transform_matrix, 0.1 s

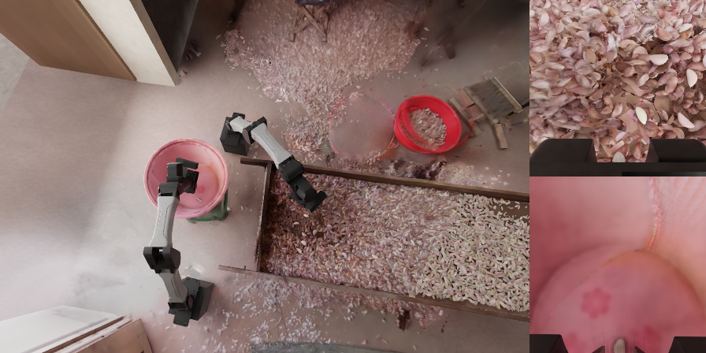R -100 60 299, 4 48 -88, 100 -6 1, 31. L 407 92 352, 46 -29 -84, -53 -85 0, 12. Camera 299 -158 1476, -6 28 -96, 98 22 0
right matrix: 0.047 0.998 0.039 -0.100 0.877 -0.060 0.476 0.060 0.477 0.011 -0.879 0.299; gripper: 0.031
left matrix: 0.713 -0.529 0.460 0.407 -0.444 -0.849 -0.287 0.092 0.543 0.000 -0.840 0.352; gripper: 0.012

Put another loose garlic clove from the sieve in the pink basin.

right matrix: 0.047 0.998 0.037 -0.100 0.878 -0.059 0.476 0.060 0.477 0.010 -0.879 0.300
left matrix: 0.663 -0.524 0.535 0.416 -0.402 -0.852 -0.336 0.087 0.631 0.008 -0.775 0.385; gripper: 0.006
